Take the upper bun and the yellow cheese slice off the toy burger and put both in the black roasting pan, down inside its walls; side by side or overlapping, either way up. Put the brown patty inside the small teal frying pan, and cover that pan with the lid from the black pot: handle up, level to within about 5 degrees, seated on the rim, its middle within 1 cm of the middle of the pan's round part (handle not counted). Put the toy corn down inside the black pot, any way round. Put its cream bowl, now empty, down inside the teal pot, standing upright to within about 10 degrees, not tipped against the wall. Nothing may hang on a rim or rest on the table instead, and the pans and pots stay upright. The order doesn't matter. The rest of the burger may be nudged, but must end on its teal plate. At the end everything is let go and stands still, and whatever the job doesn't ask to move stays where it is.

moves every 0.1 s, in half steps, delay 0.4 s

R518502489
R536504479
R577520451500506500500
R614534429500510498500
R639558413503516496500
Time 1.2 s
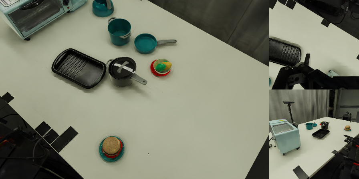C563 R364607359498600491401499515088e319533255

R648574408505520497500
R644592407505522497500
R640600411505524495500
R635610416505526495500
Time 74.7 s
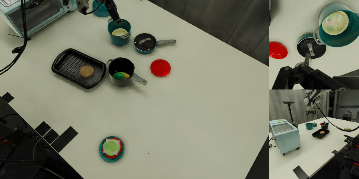C563 R479667421532594508472501596088e374581335

hold
hold
hold
hold
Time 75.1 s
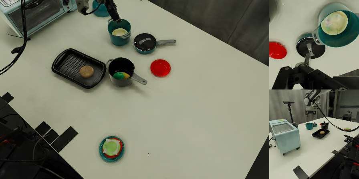C563 R479668422532594509472501596088e373581335

hold
hold
hold
hold
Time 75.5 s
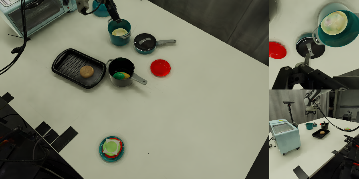C563 R479667422532594509472501596088e373581335

hold
hold
hold
hold
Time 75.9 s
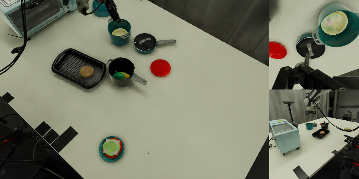C563 R479667422532594509472500596088e374581335

hold
hold
hold
hold
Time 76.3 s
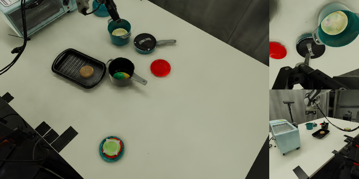C563 R479667422532594509472500596088e374581335

done
